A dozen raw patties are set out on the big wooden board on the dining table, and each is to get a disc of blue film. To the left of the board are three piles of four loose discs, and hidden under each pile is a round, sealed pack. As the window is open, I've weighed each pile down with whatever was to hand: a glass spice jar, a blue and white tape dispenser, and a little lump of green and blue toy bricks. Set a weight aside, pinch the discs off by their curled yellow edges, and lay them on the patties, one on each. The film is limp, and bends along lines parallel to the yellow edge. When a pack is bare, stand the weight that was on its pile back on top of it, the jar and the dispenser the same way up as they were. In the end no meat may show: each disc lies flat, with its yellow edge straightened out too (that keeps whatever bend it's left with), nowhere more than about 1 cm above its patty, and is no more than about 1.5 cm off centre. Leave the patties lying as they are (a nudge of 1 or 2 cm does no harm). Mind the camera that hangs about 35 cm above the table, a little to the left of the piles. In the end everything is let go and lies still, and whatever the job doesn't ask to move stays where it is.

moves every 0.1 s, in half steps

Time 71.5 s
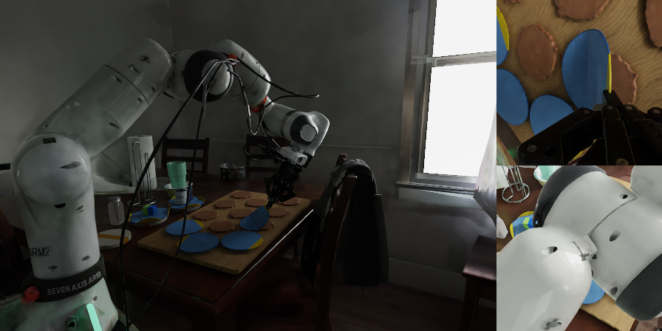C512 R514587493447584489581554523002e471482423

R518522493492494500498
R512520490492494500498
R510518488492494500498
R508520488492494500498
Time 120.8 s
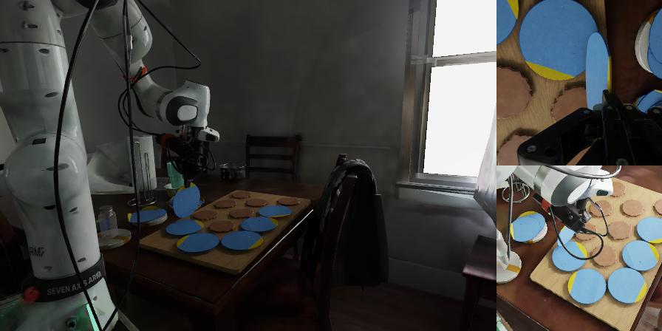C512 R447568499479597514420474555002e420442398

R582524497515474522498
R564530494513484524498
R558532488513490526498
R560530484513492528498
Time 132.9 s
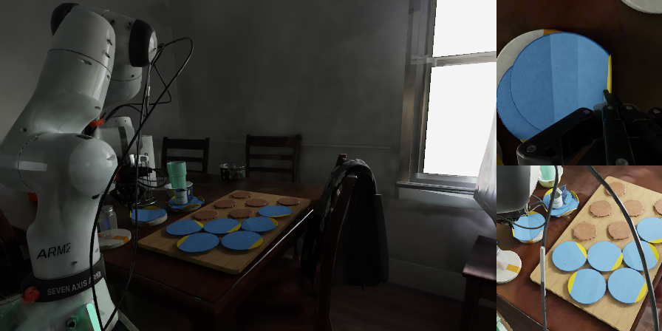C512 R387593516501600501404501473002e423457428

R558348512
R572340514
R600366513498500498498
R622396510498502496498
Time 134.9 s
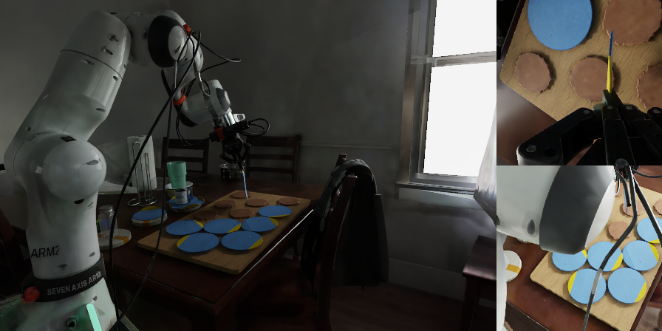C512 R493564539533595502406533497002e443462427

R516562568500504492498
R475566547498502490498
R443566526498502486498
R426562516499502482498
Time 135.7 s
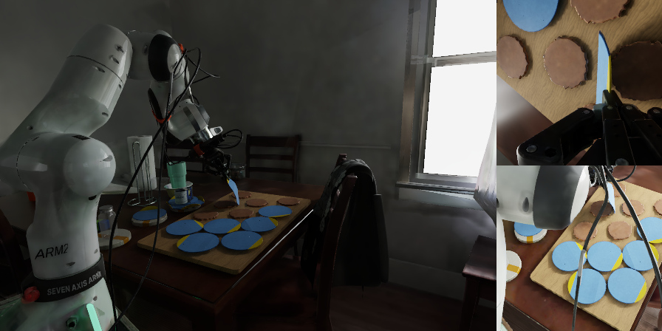C512 R475576547548588501412548499002e436468437

R434574492499500484498
R444576492500500486498
R460572493498500490498
R470568495
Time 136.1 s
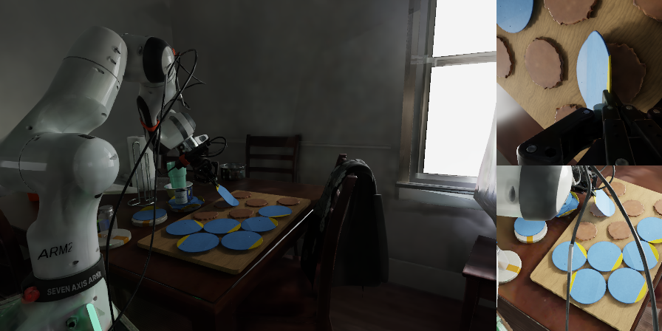C512 R465582546554584502416554499002e431469439

R482558499
R490550498
R498540500
R500534500
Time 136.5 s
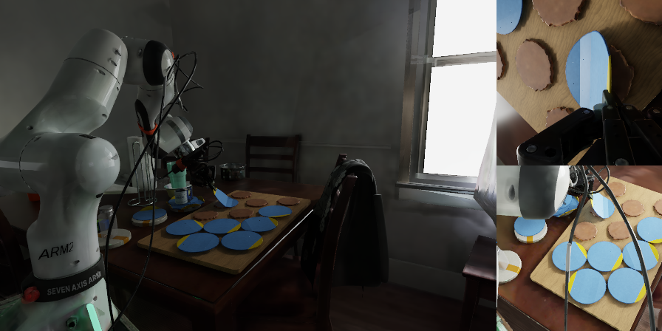C512 R462585545555584502416555499002e430470441

R502532500
R502532500
R502532500
R502532500
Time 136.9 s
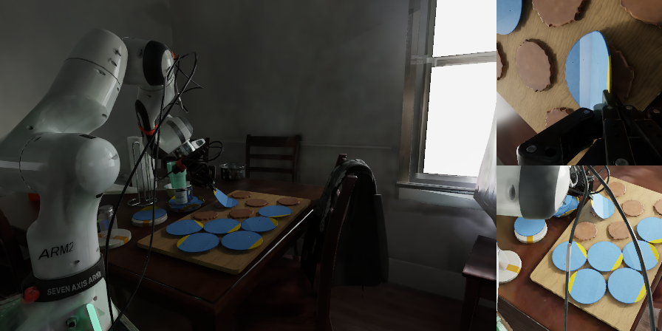C512 R463586545555584501416555499002e430470441

R500530502
R500522504
R500510508
R500500510
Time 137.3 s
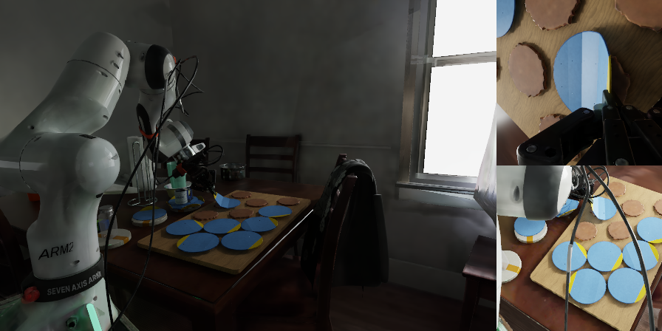C512 R463590545555584500416555498002e430472442

R500496508
R500496504
hold
hold
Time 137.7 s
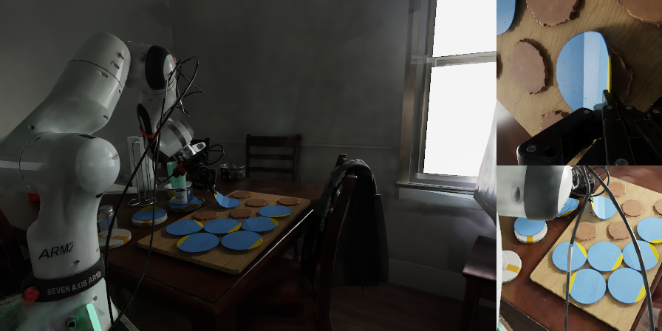C512 R463589546555584501416555499002e430472442

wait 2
R498510498
R496518498
R496518498500500502516
R496514500500500502516
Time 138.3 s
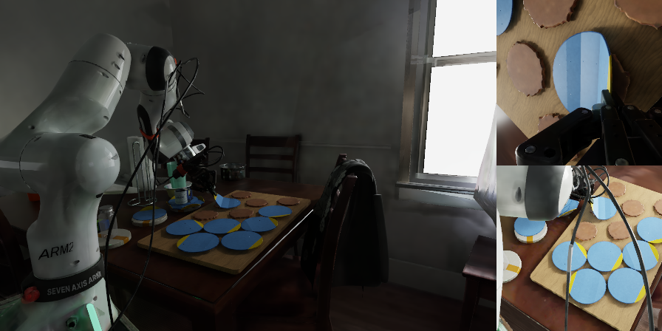C512 R463591545555584500416555498009e430473443

R498508502502500502513
R498502504
R498500504
R498500504
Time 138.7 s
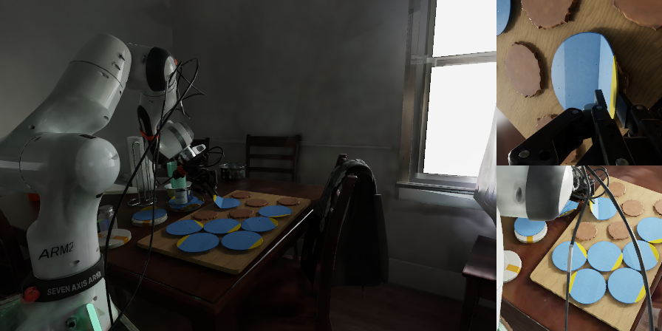C512 R463591545555584500416555498018e430473443

R498502504
hold
hold
hold
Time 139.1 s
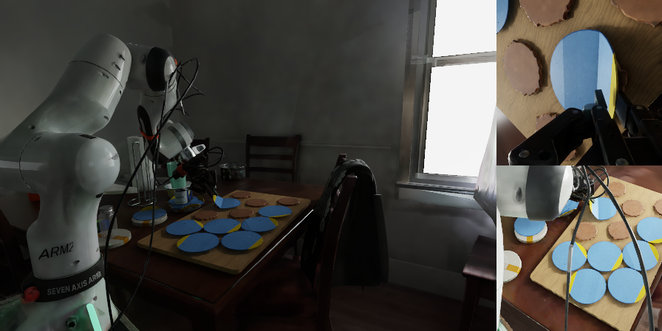C512 R462591546554584501416554499018e430473443

hold
R486480498500500500508
R468460497502502500508
R428436492510518510515
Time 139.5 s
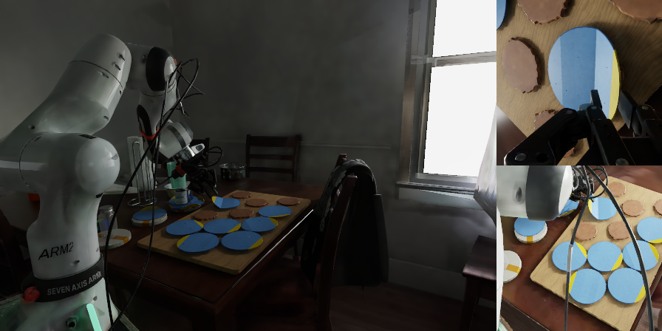C512 R460590547553584502415553500027e430472442

R395416483519534517509
R369418468523556527510
R356430453527570533500
R350450445525580537505
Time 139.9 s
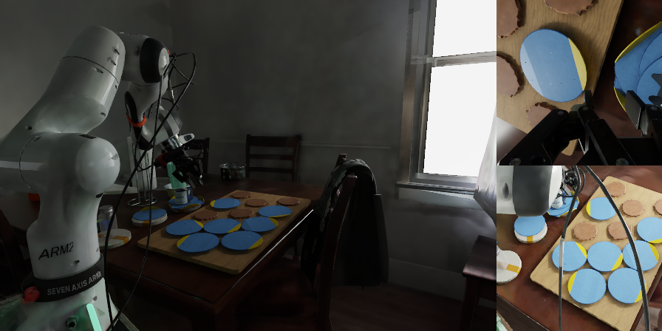C512 R442581548541591504413538530039e427467439

R352468441523586539500
R352488441519588541500
R354500445517590541500
R352516451513592542500
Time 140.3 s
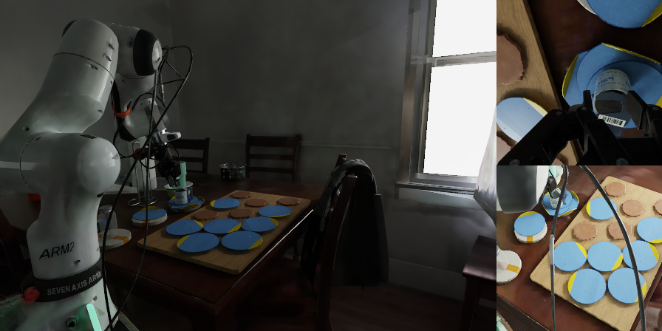C512 R419579543523597502429515569041e424463436

R352524453511592542500
R367548456507584538500
R381568460503576534500
R421584467499552524500
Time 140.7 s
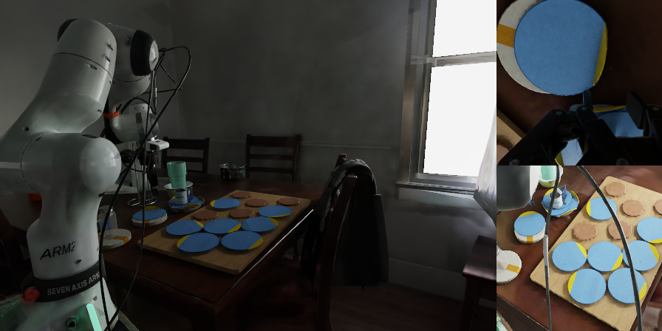C512 R400586539505600502461500592041e422464436

R455594475496530514500
R479584485496516508500
R492570490498510504500
R496542494498506502500
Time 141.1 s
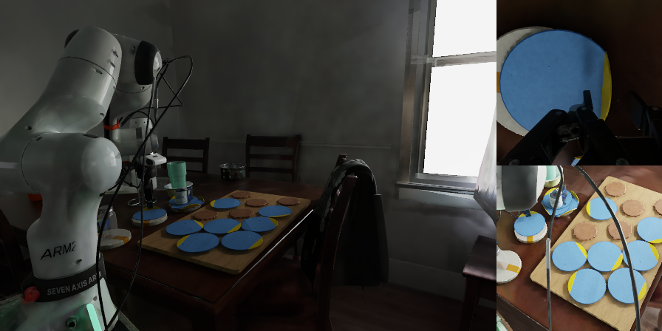C512 R396599537500600501469499595041e422468440

R496518496
R498502496
R498496498
R498494498
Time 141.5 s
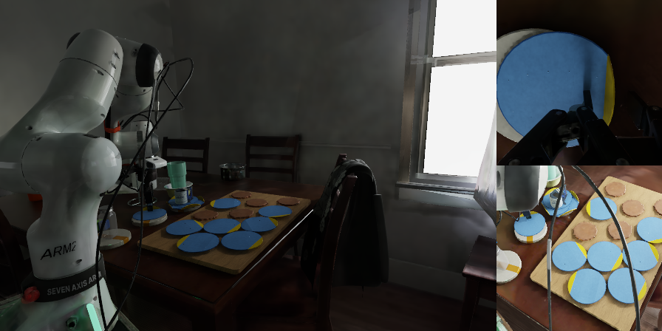C512 R396601537500600500470499595041e422469441

R498494498
R498494498
R498494496
R500494494
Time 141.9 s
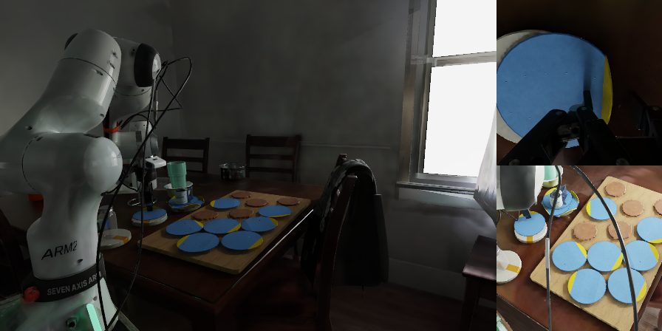C512 R396601538500600501470499595041e421469442

R502494494
R502496494
R502498494
R502500492
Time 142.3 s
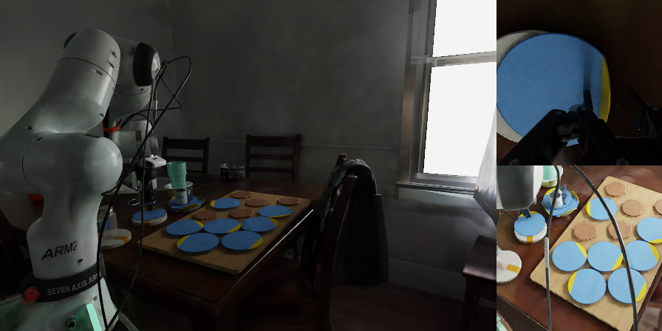C512 R396600538500600501471499596041e421469441

R502500492
R502500492
R500500494
R500500494
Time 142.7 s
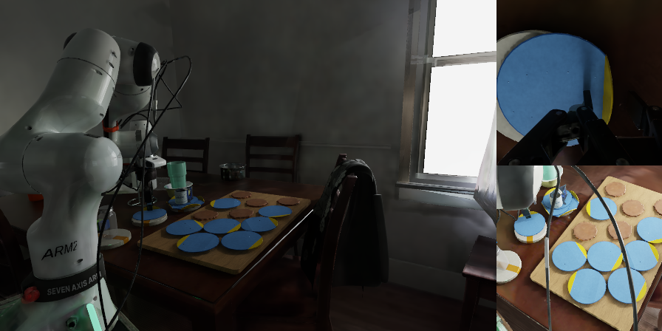C512 R396600537500600500471500596041e421469441

hold
hold
hold
hold
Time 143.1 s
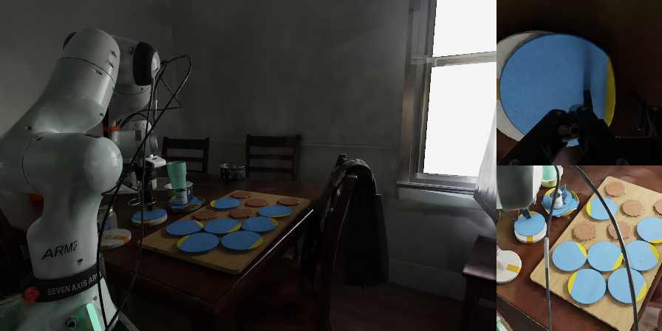C512 R396600537500600500471500596041e420469441

hold
hold
R500500502500500500460
R500500502500500500460
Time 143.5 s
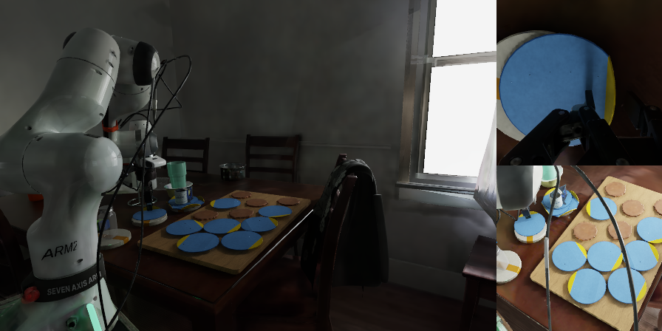C512 R396600537500600500470500595032e420469441

R500500502500500500463
R500500502500500500473
R500500502500500500484
R500500502500500500494
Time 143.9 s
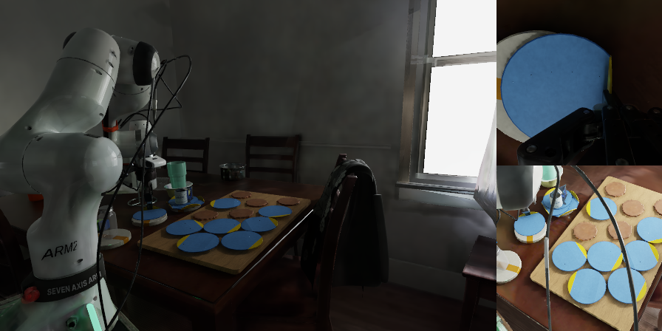C512 R396600537500600500470500595002e420469441

hold
hold
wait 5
R502476496
R504452490
